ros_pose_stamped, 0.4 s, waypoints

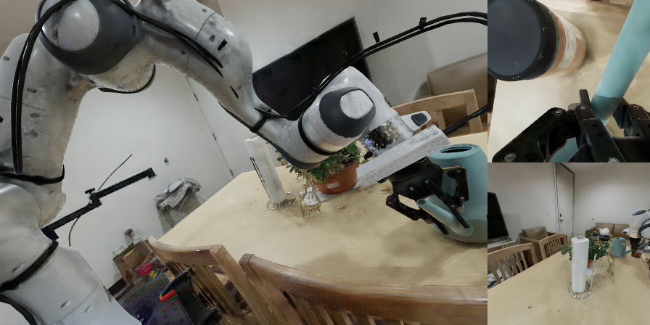R 589 -380 82, -3 -41 -91, -46 82 -35, 24. Camera 159 -549 426, 47 85 -22, 75 -52 -40
pose: {position: {x: 0.5890, y: -0.3800, z: 0.0819}, orientation: {x: 0.230, y: -0.951, z: 0.199, w: 0.063}}
gripper: {position: 0.0238}

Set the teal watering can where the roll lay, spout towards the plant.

pose: {position: {x: 0.5878, y: -0.3779, z: 0.1020}, orientation: {x: 0.229, y: -0.951, z: 0.199, w: 0.064}}
gripper: {position: 0.0000}
